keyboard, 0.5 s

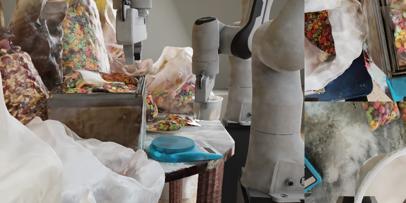R 180 264 1205, 4 99 12, 29 -12 95, 4. L -43 75 852, 2 100 1, 13 -1 99, 78. Camera 386, 0 21 98, 100 0 0

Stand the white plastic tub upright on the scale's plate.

R> a26 s52 q6 x4
